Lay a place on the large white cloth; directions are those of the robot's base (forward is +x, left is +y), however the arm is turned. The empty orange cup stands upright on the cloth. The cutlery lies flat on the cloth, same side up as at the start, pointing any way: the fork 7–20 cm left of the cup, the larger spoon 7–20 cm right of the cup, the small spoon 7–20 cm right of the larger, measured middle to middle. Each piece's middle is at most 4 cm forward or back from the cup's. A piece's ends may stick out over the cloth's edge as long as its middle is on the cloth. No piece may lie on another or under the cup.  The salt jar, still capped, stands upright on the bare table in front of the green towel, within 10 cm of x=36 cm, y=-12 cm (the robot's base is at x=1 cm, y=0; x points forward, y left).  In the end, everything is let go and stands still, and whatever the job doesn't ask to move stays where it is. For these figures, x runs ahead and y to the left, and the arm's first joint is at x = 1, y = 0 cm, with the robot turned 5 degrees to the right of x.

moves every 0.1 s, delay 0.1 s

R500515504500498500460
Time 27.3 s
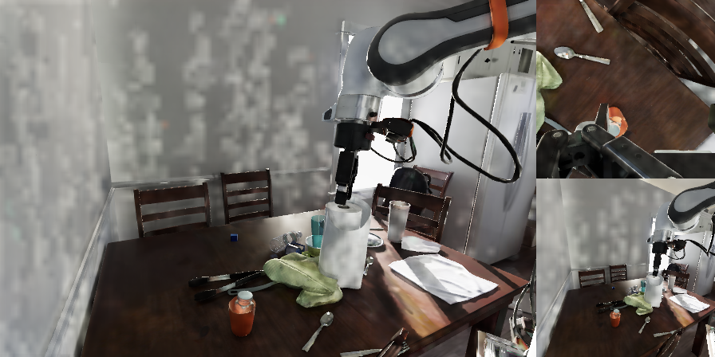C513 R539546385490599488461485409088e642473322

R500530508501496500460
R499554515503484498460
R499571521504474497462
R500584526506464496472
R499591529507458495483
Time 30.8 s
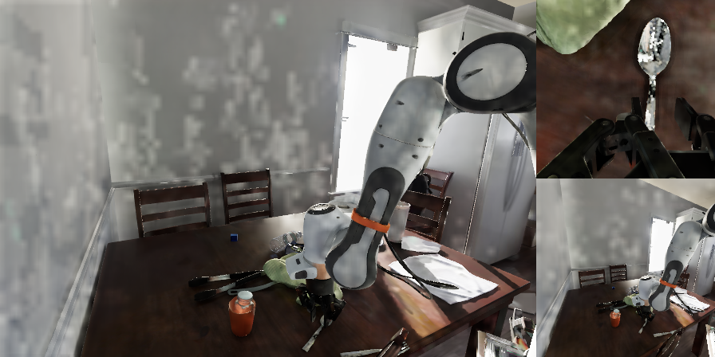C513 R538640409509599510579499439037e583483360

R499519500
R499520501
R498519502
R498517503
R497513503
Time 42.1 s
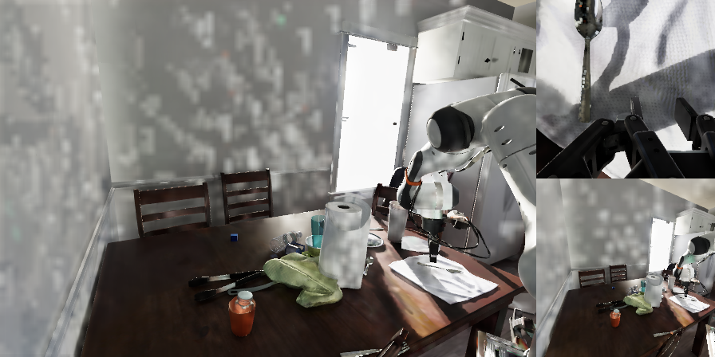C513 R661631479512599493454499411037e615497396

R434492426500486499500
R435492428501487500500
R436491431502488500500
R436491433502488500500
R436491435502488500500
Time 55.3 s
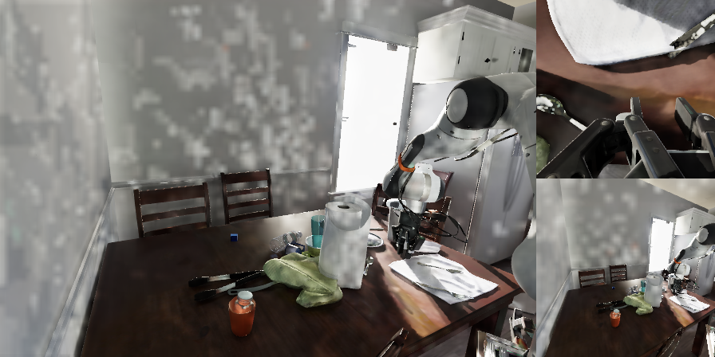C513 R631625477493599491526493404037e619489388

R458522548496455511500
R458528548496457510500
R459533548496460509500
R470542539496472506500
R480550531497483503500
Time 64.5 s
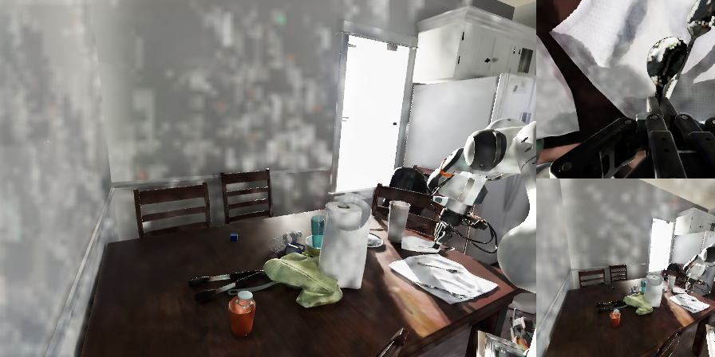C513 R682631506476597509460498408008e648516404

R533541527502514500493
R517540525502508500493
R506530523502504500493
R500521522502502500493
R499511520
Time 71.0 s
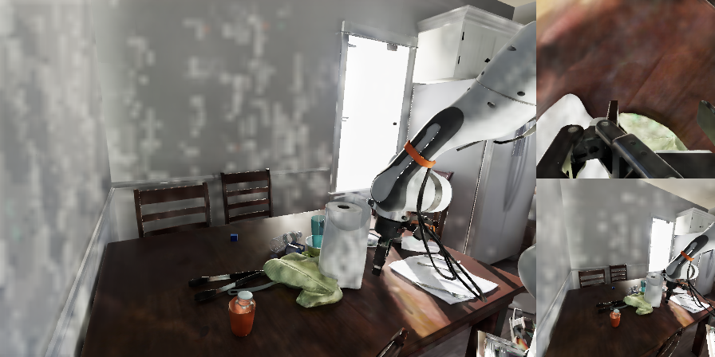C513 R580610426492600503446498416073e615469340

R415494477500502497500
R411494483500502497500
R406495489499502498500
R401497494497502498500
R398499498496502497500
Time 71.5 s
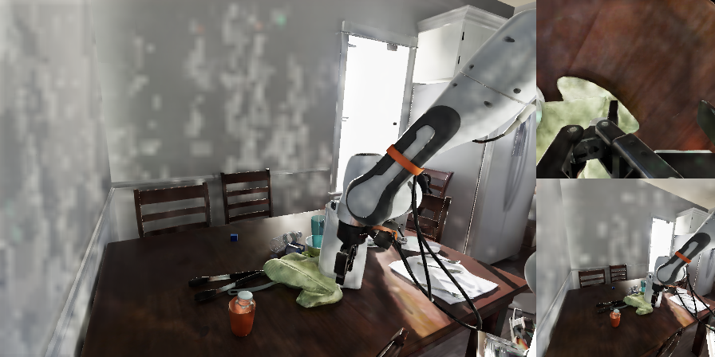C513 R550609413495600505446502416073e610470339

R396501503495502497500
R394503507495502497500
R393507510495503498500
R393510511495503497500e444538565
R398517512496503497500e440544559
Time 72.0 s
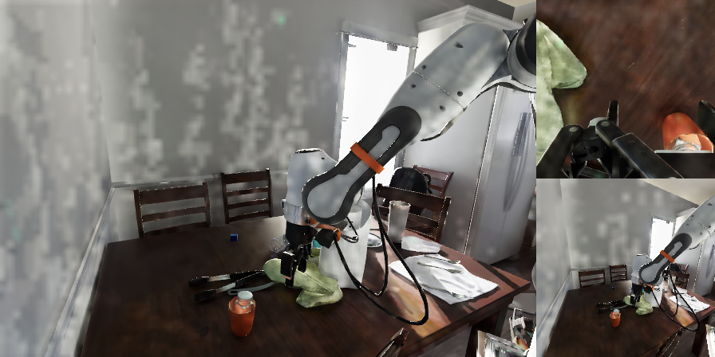C513 R516607409497600503447501415073e599475354

R403523514497503497500
R427533516498503497500
R448541519499503497500
R470534521500503497500
R483523521501503497500
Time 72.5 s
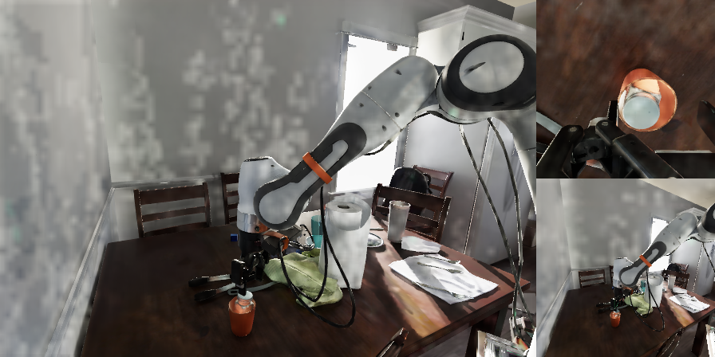C513 R488614407497600499447498415073e584486368

R489511520501503497500
R492504518502502498500
R494502516502502497500
R495502515502502497500
R495503513502502498500
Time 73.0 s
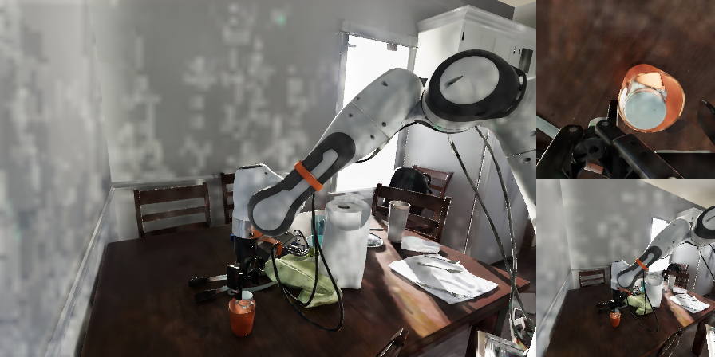C513 R486618409499600498446498416073e581490371

R495503510
R496502506
R498500502
hold
R500498499
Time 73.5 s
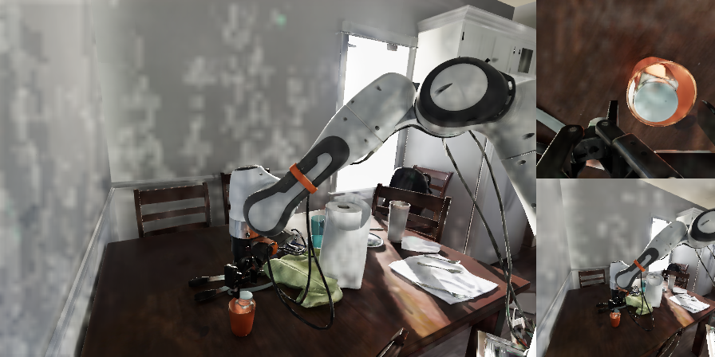C513 R485619412500600500444500417073e579492373

R501498499
R502499499
R502499499
R502499499
R502499499
R502499499
R502499499
R502499499
R502499499
R502499499
R502499499
R502499499
R502499500
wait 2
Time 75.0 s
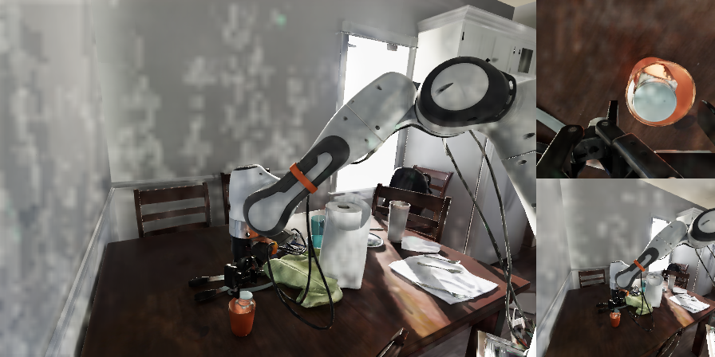C513 R485619412500600500445500417073e579492372

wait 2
R500504501
R500508501
R499511501
R498514501
R496516501
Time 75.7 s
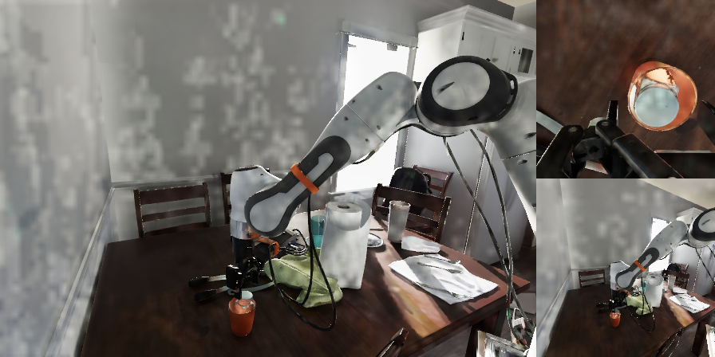C513 R486620412501600500445500417073e579491372

R494519502
R493518502
R492517502
R492514501
R491510501
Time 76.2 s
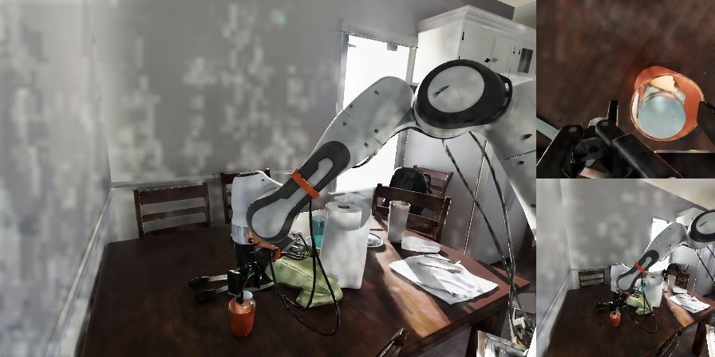C513 R487623412501600500445500417073e579493373

R491508501
R491507502
R491507502
R491507502
R492507501500500501460
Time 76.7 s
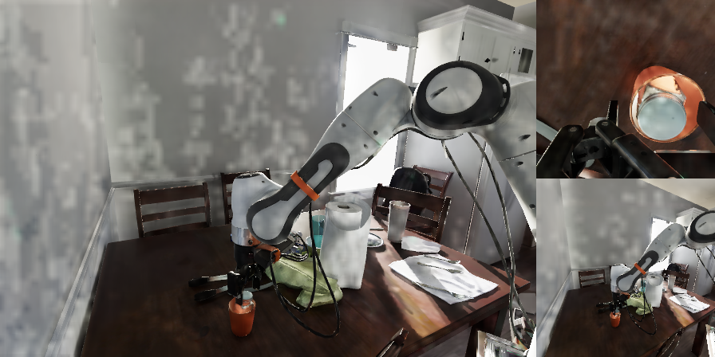C513 R487624412501600500445500417073e578493374

R494505501500500500460
R495503502500500500460
R496500502500500500460
R498499502500500500460
R500499501500500500460
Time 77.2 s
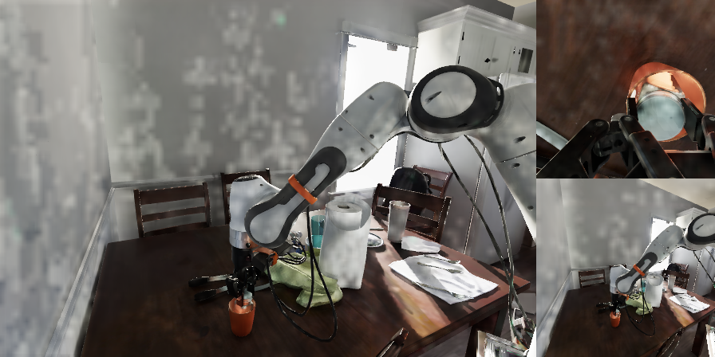C513 R485626412500600500445500417044e577495374

R500499501500500500460
R501499501500500500460
R501492501
R501486500
R501470500
R502456499
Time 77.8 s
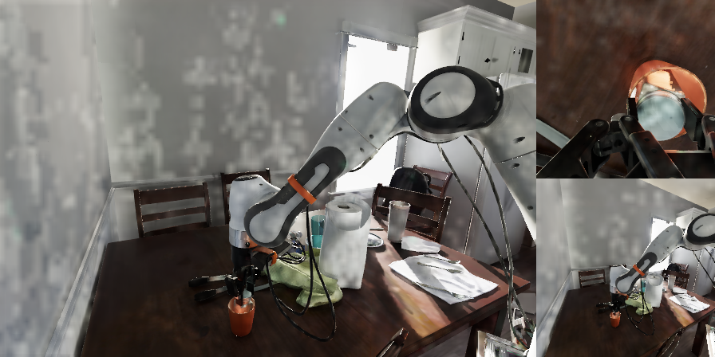C513 R485626413500600500445500417044e577495374

R504435497
R505419494
R519417491
R533421490497498499490
R561439488497498499490
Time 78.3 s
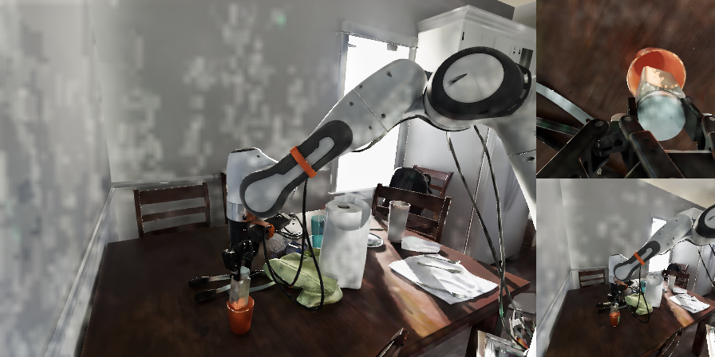C513 R483606415499600502443501418044e583488369

R584456487497498499490
R603473484498498499490
R614482482498498499490
R616488481
R615492482
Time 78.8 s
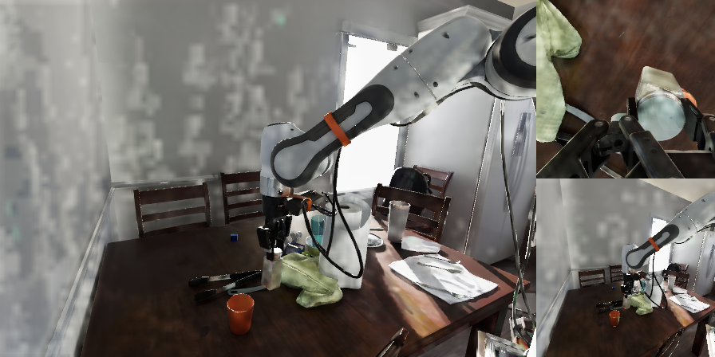C513 R509593414501600498443499418044e598475355

R613500483502498502490
R611506484502498502490
R604521485502498503490
R598534485502498503490
R580550487502499503490
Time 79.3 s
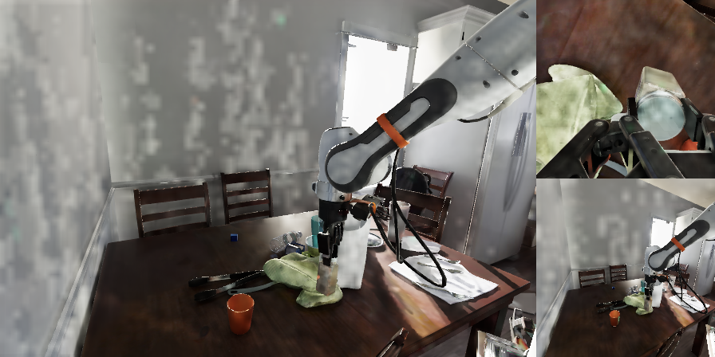C513 R546596412502600498444499417044e612469337

R564562488502499503490
R542563490501499502490
R527561492
R514549496
R509539499
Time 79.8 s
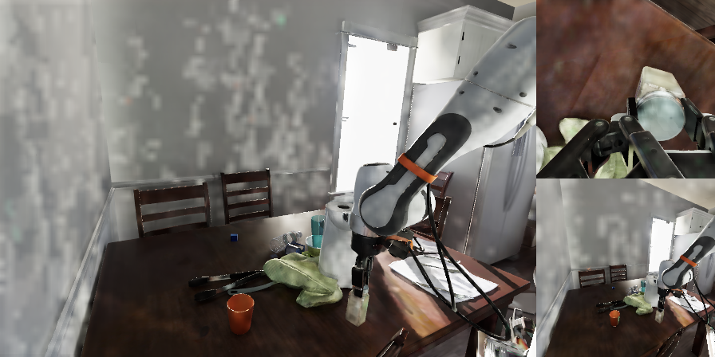C513 R565617408501600499443500418044e613470340

R506526501
R506516501
R505507502
R505501502
R505498503
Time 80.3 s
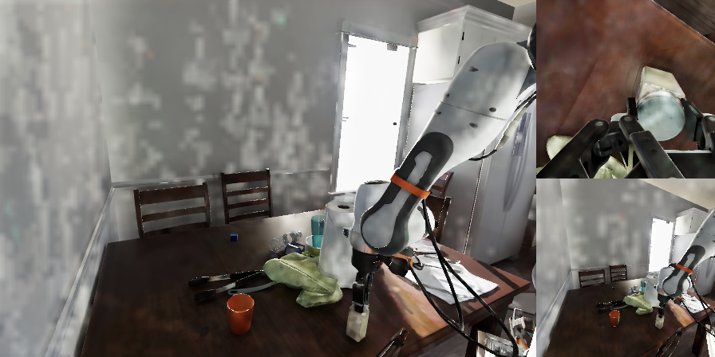C513 R565626408501600498444499417044e608471350

R505497503
R505498502
R505498502
R505498501
R504498500
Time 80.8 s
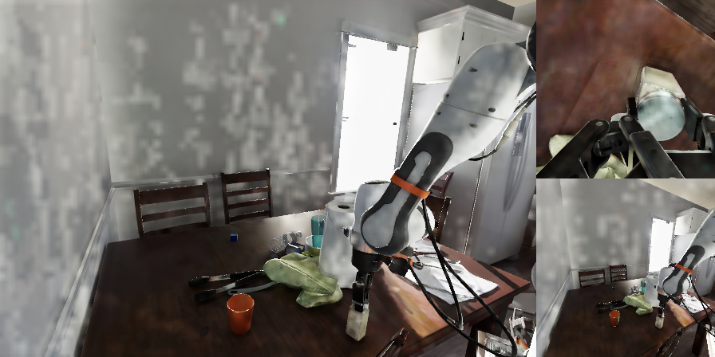C513 R566626408500600498444499417044e608471350

R503498498
R502498497
R502498497
R502498498
R501498499
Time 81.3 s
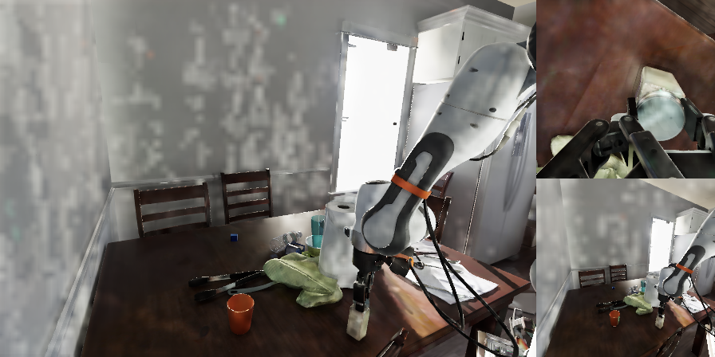C513 R566626408500600499444499417044e608471350

hold
hold
hold
hold
hold
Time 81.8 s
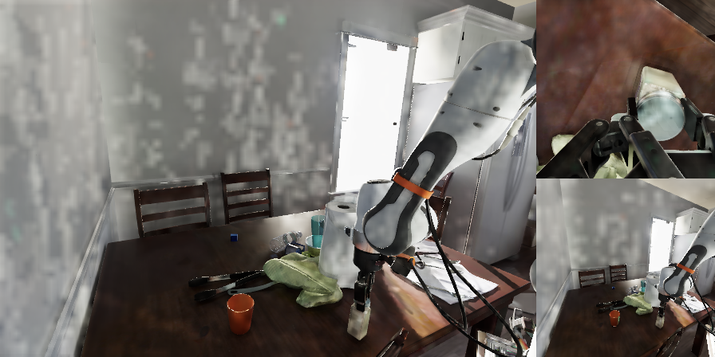C513 R567625408500600500445500417044e609471349

R500501500500500500529
R500501500500500500529
R500501500500500500529
R500501500500500500521
R500486499500500500511
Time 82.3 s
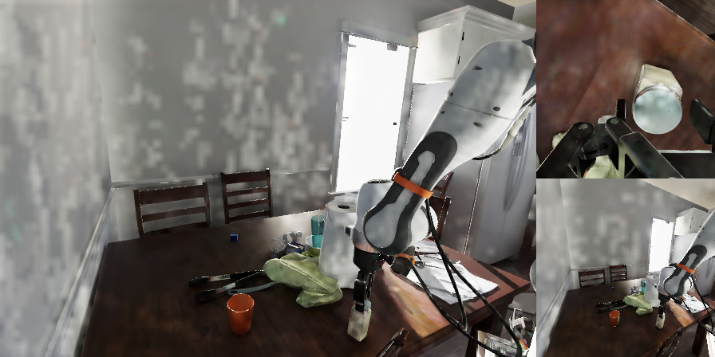C513 R566625409500600500445500417062e609471349

R500470499
R485460500
R469455500498500500500
R441461502497500501468
R420471503495501502468
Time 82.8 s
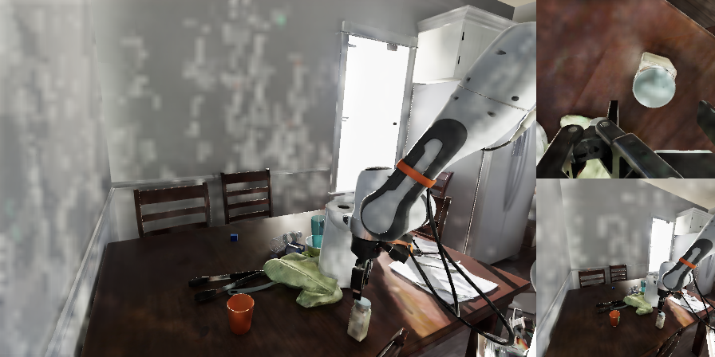C513 R563615411500600502446502416071e611470342

R405484505493502502471
R398496506491503502482
R395507509490504502492
R395514512490504501500
R396521514490504500500
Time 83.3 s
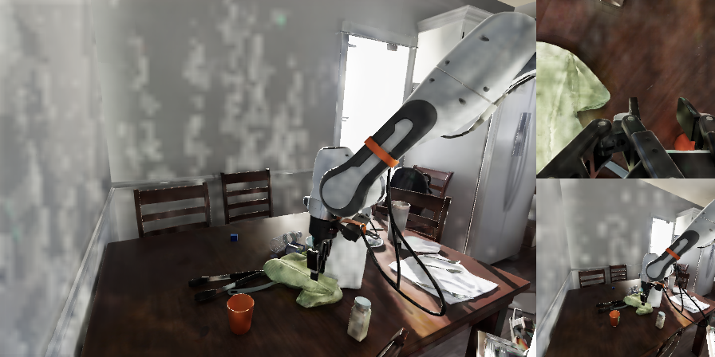C513 R534606412496600501447498415040e607471346

R396525515491503500500
R401535514491503499500
R407544513492503499500
R432553511493503498500
R455559509495503497500
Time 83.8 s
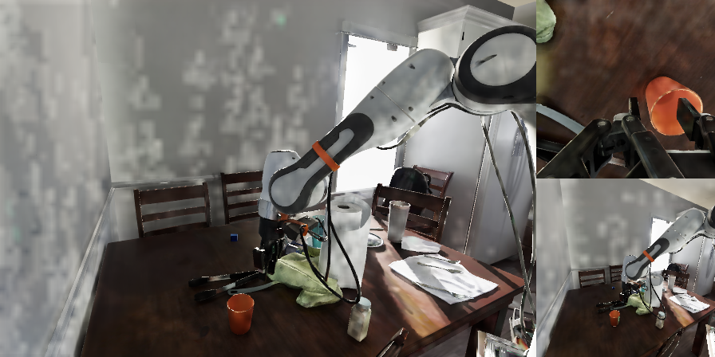C513 R497611417491599493448490415040e590483367

R477548507496503496500e466536525
R488533506498503496500
R492518505500503497500
R493510502500503498500
R495508501500503498500
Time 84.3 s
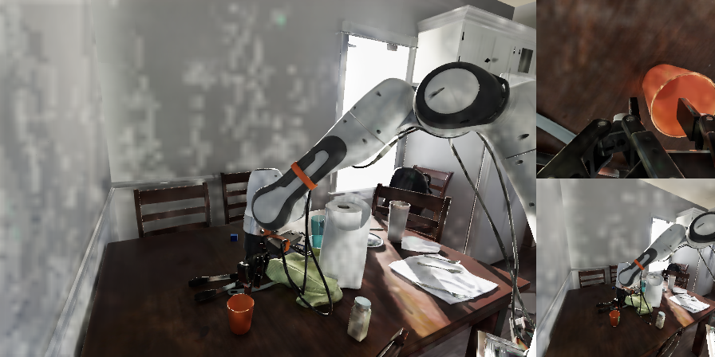C513 R489622419492599490447487416040e581493376

R497509500499503498500
R498510499499502498500
R498509499
R499506499
R500502500
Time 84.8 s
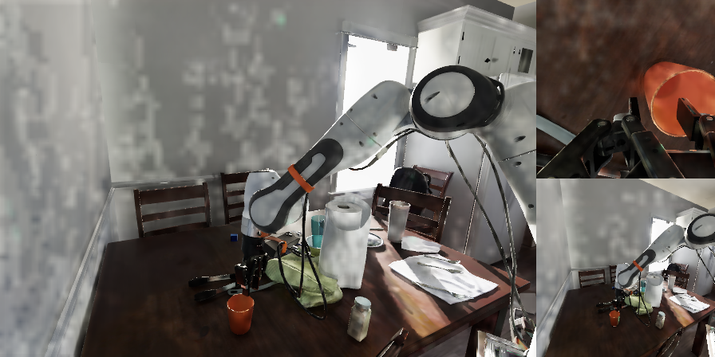C513 R488624419493599490445488417040e580494376

hold
R502497500
R501497499
R502498499
R502498499
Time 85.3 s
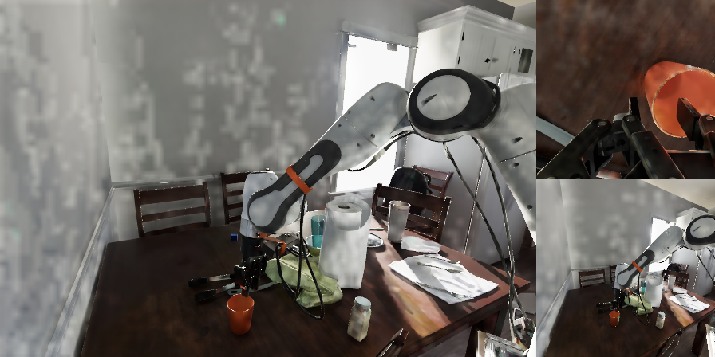C513 R488625419493599490445488417040e579495376

R502498499
R502498499
R502498499
R502498499
R502498499
R502499499
R502499499
R502499499
R502500499
R502500499
R501500499
R501500499
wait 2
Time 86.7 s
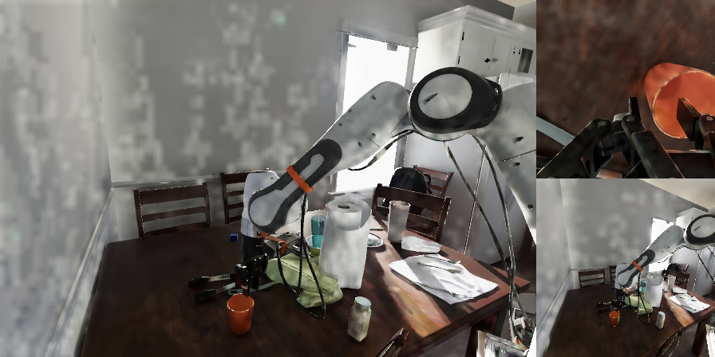C513 R488624419494599490445488417040e579494376

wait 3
R496506502
R494512505
R493517505
R493522504
R492524504
R491524505
R490521506
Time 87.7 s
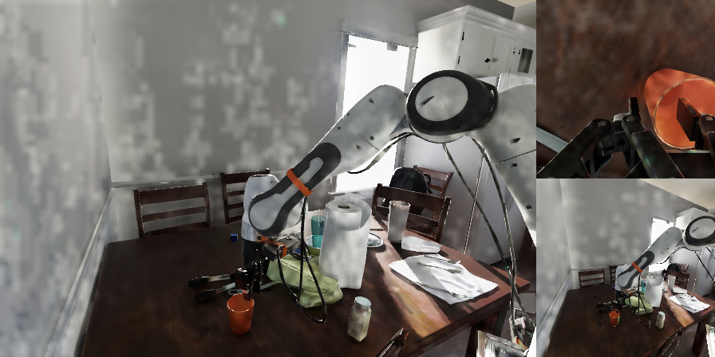C513 R489628418494599488445487418040e579495377

R490518507
R490514508
R490511508
R490509509
R490508509
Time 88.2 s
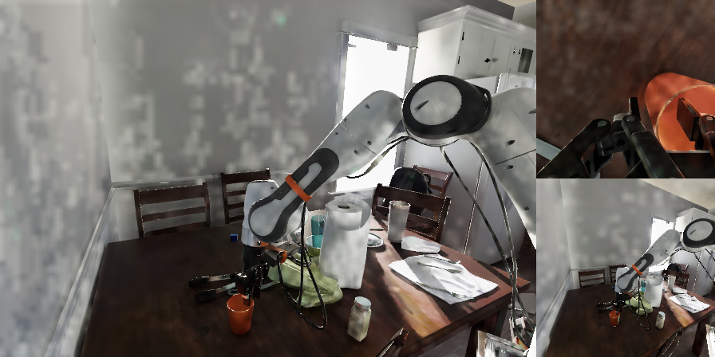C513 R489631417494599488445486418040e577497378

R490508509
R490508508
R492508507502499500460
R494507506502500500460
R497504504501500500463
R499501502501501500474
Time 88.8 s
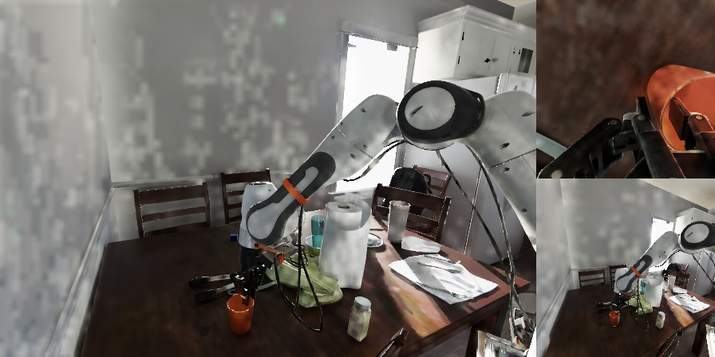C513 R487633419493599489446487417021e576499379

R501499501500501499484
R501497500500501499495
R502498499
R502498498
R502498498
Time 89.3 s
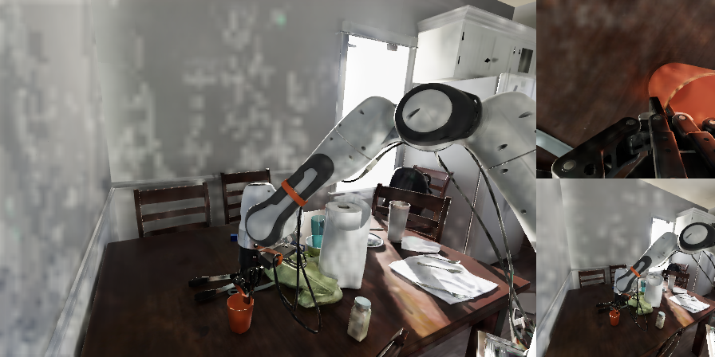C513 R486633420493599490446488417004e575500379

R503498498
R503498498
R503498498
R502498499
R502498499
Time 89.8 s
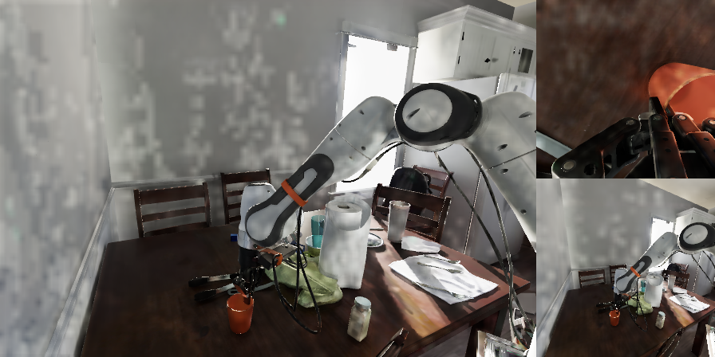C513 R486633419494599490445488418004e575500379

R501498500
R501498500
R501498500
hold
hold
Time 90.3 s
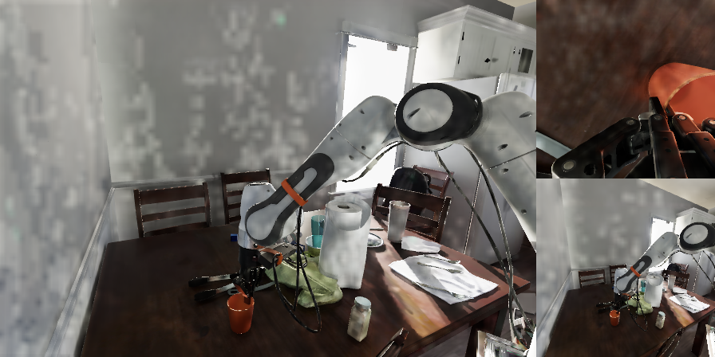C513 R486633419494599490445488417004e576499379

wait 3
R501485499
R502469499
R508444499
R514424498
R532416495
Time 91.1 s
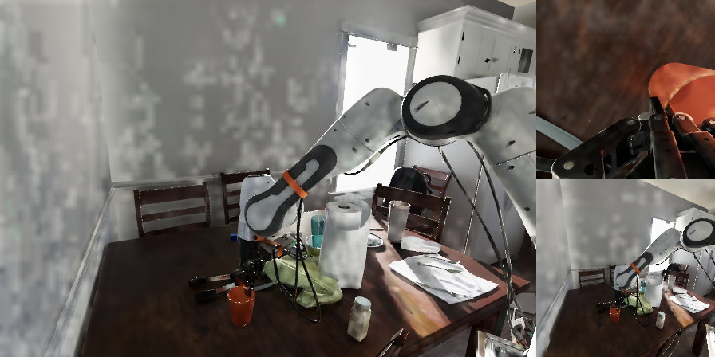C513 R487625421495599491445490417004e578495376

R548417491
R570432488
R584448487498498502497
R595467486498498502497
R600481485499498503497
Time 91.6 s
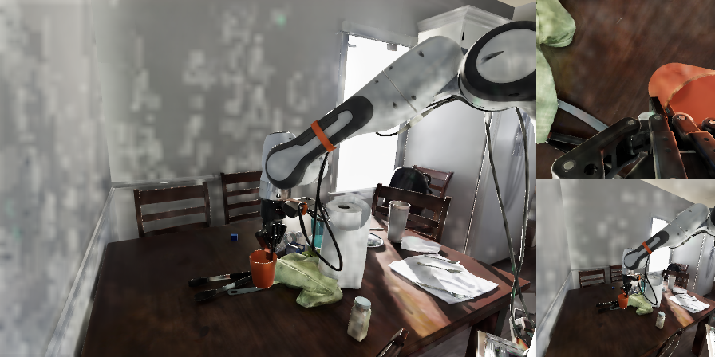C513 R505597421496599491443490418004e594479363

R601491486499498503497
R601496489500498503497
R599498495501498503497
R597498500501498504497
R594498506502498505497
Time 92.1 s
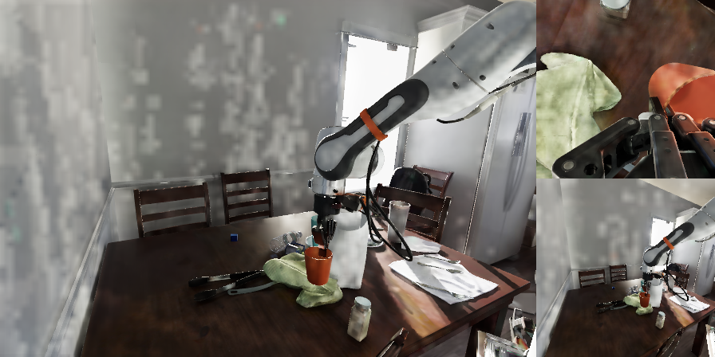C513 R543594419497599489443489419004e610471345

R592498511502498505497
R590498517502498505497
R588498521502498504497
R587499527502497503497
R587499531502496502497
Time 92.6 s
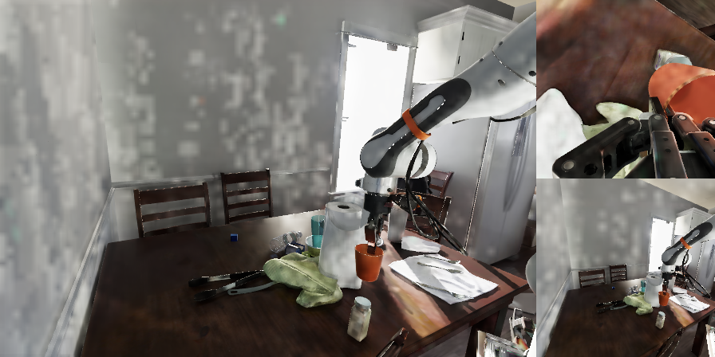C513 R579594425495599489442488419004e619469335

R585499536501496502497
R584500540501496501497
R582500547500497501497
R581501553500496500497
R580503559499496500497
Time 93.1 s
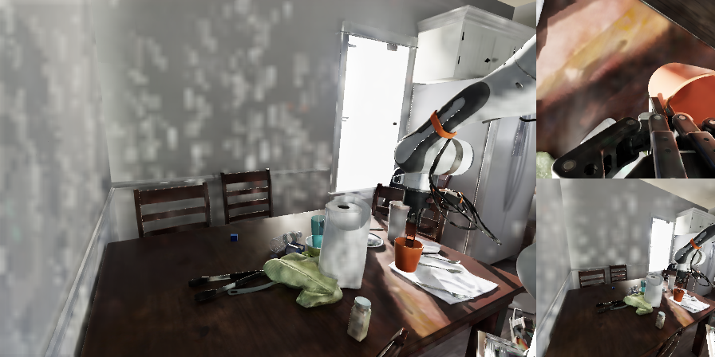C513 R609593434493599491442489419004e622469336

R580504564499496500497
R579506568499496500497
R578507570499496500497
R576513572499496500497
R574518574499497501497
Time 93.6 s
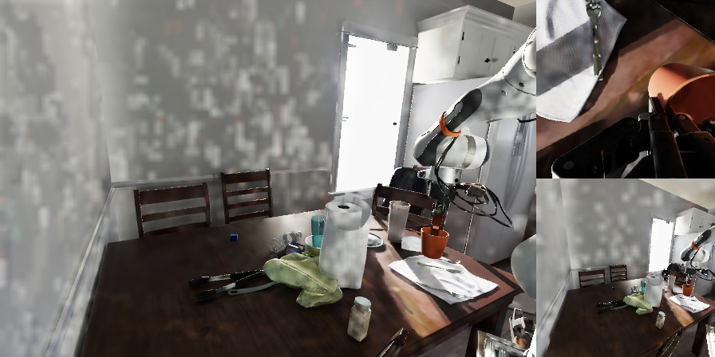C513 R639592452494599491443489419004e624471353

R569532573499497502497
R567544572499497502497
R557564564499496502497e512558589
R549579557499496502497e514564584
R533585545500496502497
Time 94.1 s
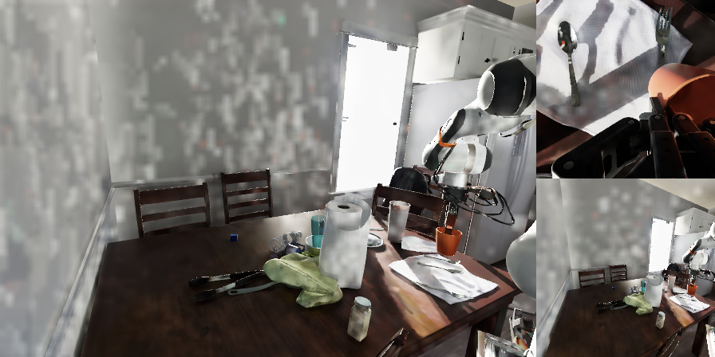C513 R667602473495599490442489419004e628483380

R522585537501497502497
R513570529502497502497
R507555523503497502497
R503536521504497502497
R502522519505498502497
